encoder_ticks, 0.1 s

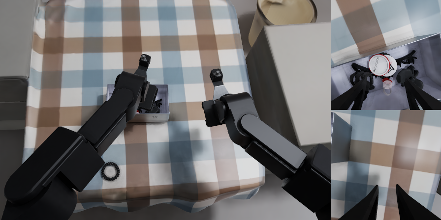R joints -60 34 70 -83 -65 -35 71, 551 -197 107, 30 5 -95, 17 -98 0, 28. L joints 64 -1 -68 43 59 18 -68, 623 11 69, 25 -10 -96, -34 -94 1, 60. Camera 224 24 916, 39 -10 -92, -8 -99 7
1370,2430,2842,1102,1303,1647,2857,28,2772,2035,1274,2534,2724,2253,1276,60

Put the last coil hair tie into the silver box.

1370,2430,2842,1102,1303,1647,2857,29,2764,1952,1274,2718,2717,2298,1235,76
